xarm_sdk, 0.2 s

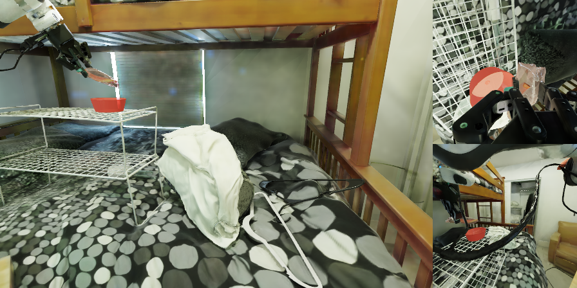R 422 579 486, 51 1 -86, 76 47 45, 29. Camera 224 -469 501, 57 76 -30, 80 -60 -1
arm.set_servo_cartesian([421.8, 578.9, 486.2, 152.3, 13.3, 114.6])
arm.set_gripper_position(280)

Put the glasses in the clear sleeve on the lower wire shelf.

arm.set_servo_cartesian([399.4, 557.9, 499.0, 152.7, 13.6, 123.9])
arm.set_gripper_position(0)
